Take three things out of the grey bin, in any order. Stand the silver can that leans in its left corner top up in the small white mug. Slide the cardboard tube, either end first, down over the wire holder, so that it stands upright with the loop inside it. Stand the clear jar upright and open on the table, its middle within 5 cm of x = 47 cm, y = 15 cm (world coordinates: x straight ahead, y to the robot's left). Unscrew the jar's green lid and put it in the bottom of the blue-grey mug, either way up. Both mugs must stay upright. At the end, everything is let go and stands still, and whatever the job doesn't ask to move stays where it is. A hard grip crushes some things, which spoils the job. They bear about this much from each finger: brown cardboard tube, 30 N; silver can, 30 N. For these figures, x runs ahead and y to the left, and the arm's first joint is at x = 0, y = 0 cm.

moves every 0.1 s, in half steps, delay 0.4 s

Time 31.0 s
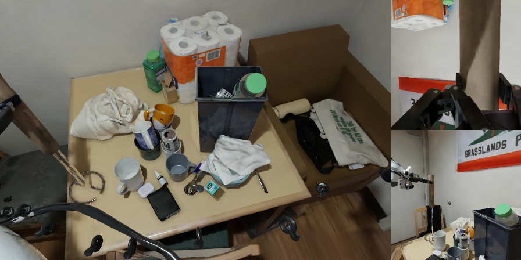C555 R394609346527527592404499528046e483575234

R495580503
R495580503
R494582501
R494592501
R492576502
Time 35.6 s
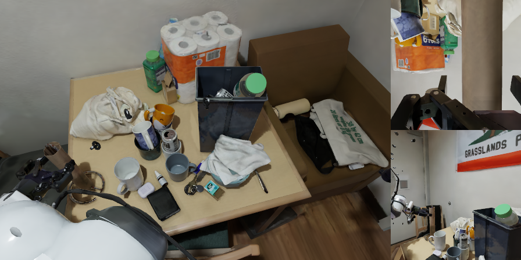C555 R394678345527527593404499528080e468590252

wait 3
R501464497
R500428496
R502386495496500502500
R505358491495500503500
R514336493491498504500
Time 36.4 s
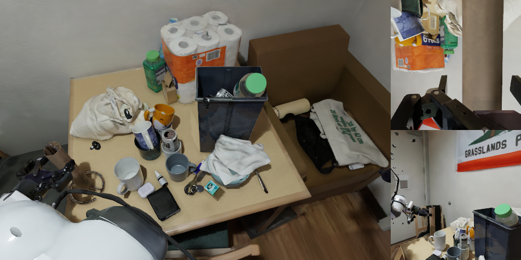C555 R394678345527526593404500528080e469589251

R521326497486494504500
R563350508480490505500
R605376517476486505500
R651420524474486506500
R681456523475484503500
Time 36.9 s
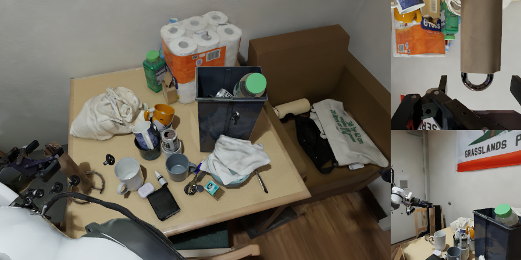C555 R394656345528526592404500529080e474583244

R696478518475486503500
R700488512476486505500
R696488507476486505500
R690486505476486505500
R686486505477486507500
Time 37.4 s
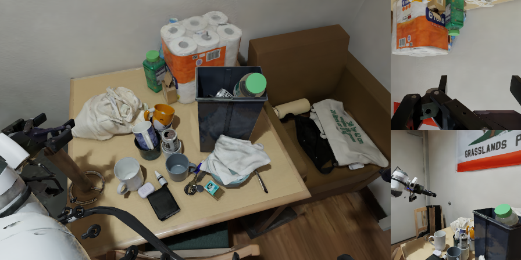C555 R413635352521539589403502522080e491572228

R682484507478486506500
R679484509478486506500
R675484510478486506500
R672484514479484508500
R669484515479484508500
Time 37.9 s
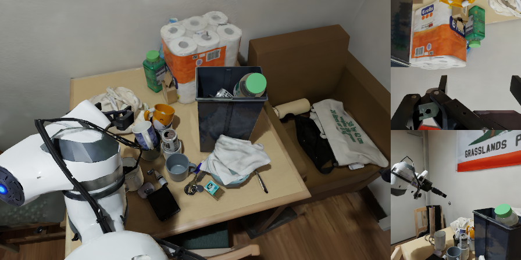C555 R449632358515553583401504515080e504569213

R663484518479484508500
R659482518479484508500
R654480522481484507500
R657476528480484505500
R659474529479486503500
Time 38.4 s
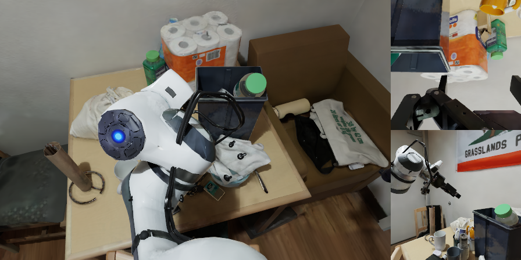C555 R485628363509566575400504508080e514570207

R659472533478486504500
R661470537478486504500
R664470542478488504500
R611476538485492501500
R560480534492496497500
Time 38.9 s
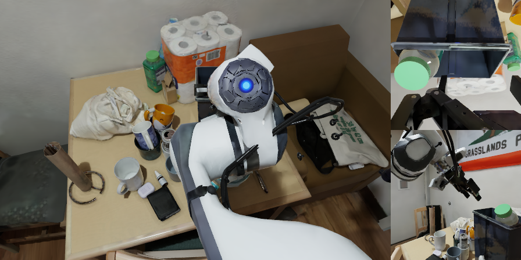C555 R518626367501575566400502499080e525571208

R515486526
R496492520
R498496514
R504496509
R507494506
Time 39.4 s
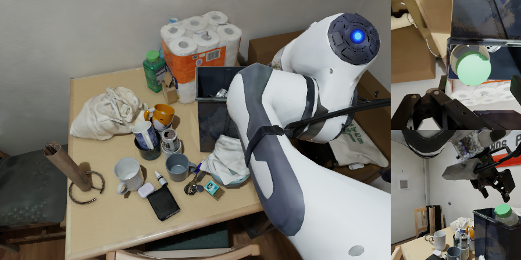C555 R542622371495581558400499492080e528572215

R505496502
hold
hold
hold
hold
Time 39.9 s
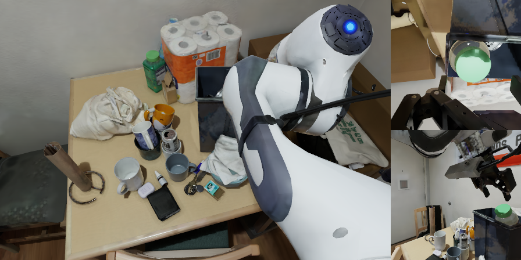C555 R542622373496582557400500492080e526571218

R495532522498502501500
R493564545496502500500
R495576555
R502572561499504494500
R508552554503506492500
R511538546503506492500
R515520531504504494500
